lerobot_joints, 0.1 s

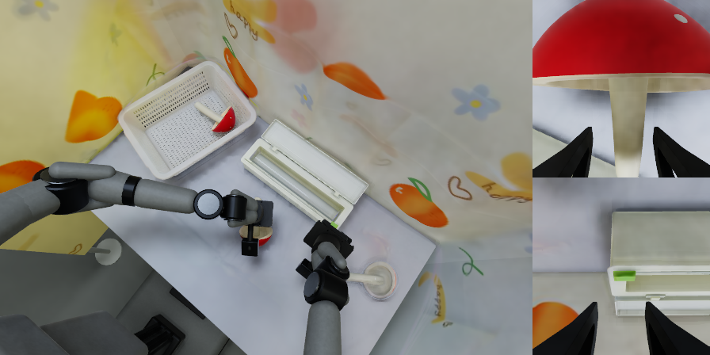R joints -60 60 -73 -90 -81 -21 -24, 525 -291 122, 59 -3 -81, 5 100 0, 35. L joints -45 9 -68 -83 -49 6 -75, 452 -97 48, 14 -3 -99, -50 86 -10, 46. Camera 347 -201 897, 24 17 -96, 58 -82 0
{"right_j1.pos": -60.0, "right_j2.pos": 59.7, "right_j3.pos": -73.3, "right_j4.pos": -90.3, "right_j5.pos": -80.7, "right_j6.pos": -20.9, "right_j7.pos": -24.4, "right_grip.pos": 39, "left_j1.pos": -45.4, "left_j2.pos": 8.7, "left_j3.pos": -68.0, "left_j4.pos": -83.0, "left_j5.pos": -48.9, "left_j6.pos": 5.7, "left_j7.pos": -75.1, "left_grip.pos": 51}

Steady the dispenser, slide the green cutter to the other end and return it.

{"right_j1.pos": -60.0, "right_j2.pos": 59.7, "right_j3.pos": -73.3, "right_j4.pos": -90.3, "right_j5.pos": -80.7, "right_j6.pos": -20.9, "right_j7.pos": -24.4, "right_grip.pos": 40, "left_j1.pos": -47.6, "left_j2.pos": 10.2, "left_j3.pos": -67.5, "left_j4.pos": -86.8, "left_j5.pos": -46.6, "left_j6.pos": 7.0, "left_j7.pos": -77.8, "left_grip.pos": 53}
